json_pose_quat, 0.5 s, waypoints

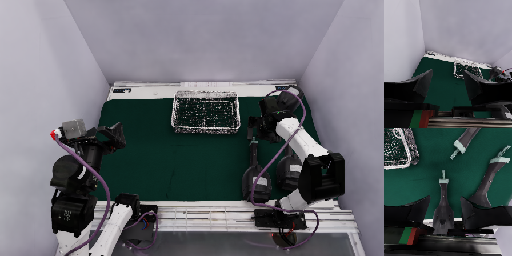R 317 -244 109, 36 -2 -93, -7 -100 0, 86. L 165 314 423, 100 9 3, 8 -97 24, 86. Camera -172 13 964, 54 6 -84, 5 -100 -4
{"right": {"position": [0.317, -0.244, 0.109], "rotation": [0.005, 0.982, -0.032, 0.185], "gripper": 0.086}, "left": {"position": [0.165, 0.314, 0.423], "rotation": [0.052, 0.688, 0.115, 0.714], "gripper": 0.086}}

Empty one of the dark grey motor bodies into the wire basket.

{"right": {"position": [0.327, -0.231, 0.079], "rotation": [0.007, 0.991, -0.050, 0.127]}}
